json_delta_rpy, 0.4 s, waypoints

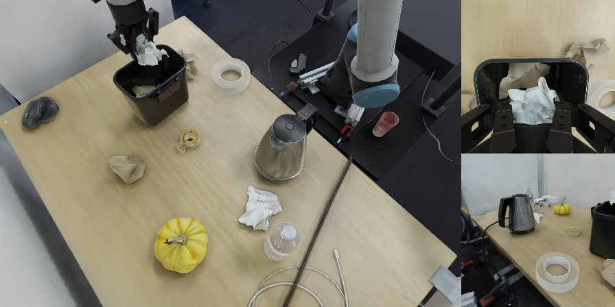R 556 -334 221, 0 0 -100, -100 -7 0, 37. Camera 776 251 780, -30 -34 -89, -74 67 0

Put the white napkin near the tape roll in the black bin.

{"arm": {"position": {"x": -2.2, "y": 7.6, "z": -95.3}, "rotation": {"roll": -0.2, "pitch": -0.2, "yaw": 0.4}, "grip": 0.30}}
